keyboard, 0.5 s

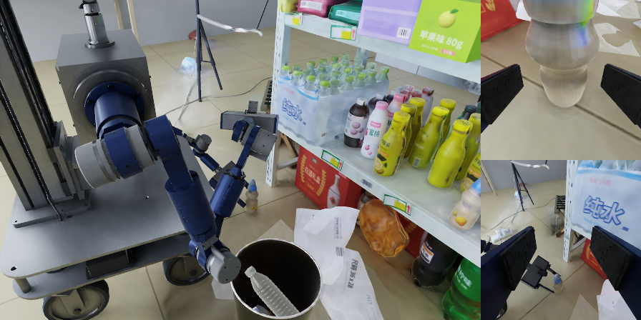R 51 475 942, 18 34 92, 98 0 -19, 57. L 35 934 1072, 73 50 -46, -53 -1 -85, 86. Camera 998, 0 56 83, 100 0 0

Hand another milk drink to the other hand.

R> x1 L> a27 r91 w11 e8
